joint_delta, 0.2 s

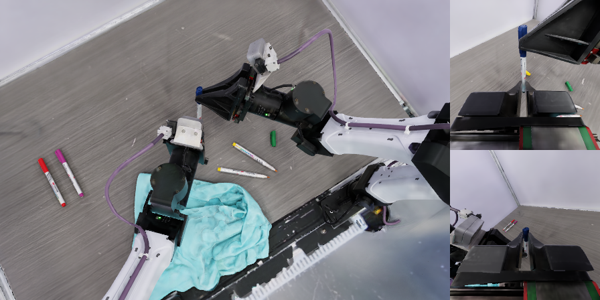R joints 22 88 29 67 -19 25, 362 -77 204, 74 66 13, 65 -66 -38, 13. L joints -46 100 44 44 -1 0, 338 -41 127, 70 -69 -20, -70 -71 1, 9. Camera 157 2 752, 16 -10 -98, -53 -85 0

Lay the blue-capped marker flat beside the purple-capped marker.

R501488510490506496487 L501500500504500506491
